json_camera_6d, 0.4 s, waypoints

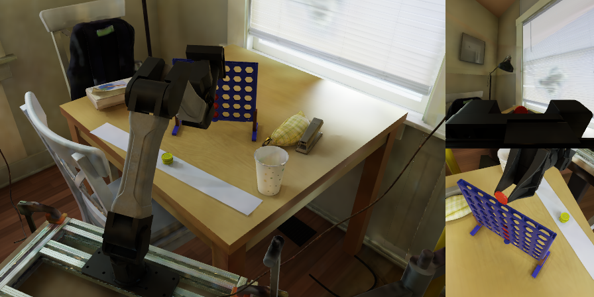R -25 -272 1157, 12 -87 47, 99 7 -11, 27. Camera 726, 0 -81 -59
{"arm": {"position": [-0.025, -0.272, 1.157], "rotation": [-0.062, -0.483, -0.873, 0.991, 0.071, -0.109], "gripper": 0.027}}

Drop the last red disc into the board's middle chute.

{"arm": {"position": [-0.025, -0.262, 1.168], "rotation": [-0.057, -0.505, -0.861, 0.992, 0.073, -0.108], "gripper": 0.012}}
